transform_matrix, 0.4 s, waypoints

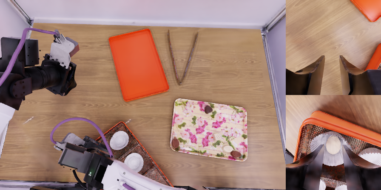R 154 166 37, 20 36 -91, 88 -47 1, 36. L 381 244 197, 50 -28 -82, -49 -87 -1, 29. Camera 171 3 752, 29 1 -96, 3 -100 0
right matrix: 0.426 0.882 0.202 0.154 0.804 -0.472 0.363 0.166 0.415 0.008 -0.910 0.037; gripper: 0.036
left matrix: 0.714 -0.488 0.502 0.381 -0.403 -0.873 -0.275 0.244 0.573 -0.006 -0.820 0.197; gripper: 0.029

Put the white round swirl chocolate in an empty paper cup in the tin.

right matrix: 0.429 0.882 0.196 0.153 0.802 -0.472 0.366 0.158 0.415 0.000 -0.910 0.094; gripper: 0.035
left gripper: 0.028
